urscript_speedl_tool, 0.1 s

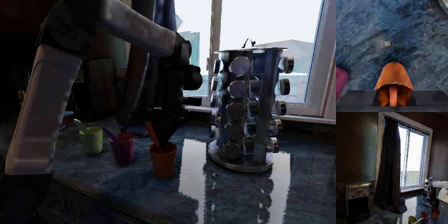R -25 197 420, -8 99 -9, 81 1 -58, 10. Camera 297, -1 26 97, 100 2 0

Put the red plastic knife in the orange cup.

speedl(in_tool([-0.002, 0.000, -0.008, 0.00, 0.02, 0.00]), a=5)
rq_move(166)
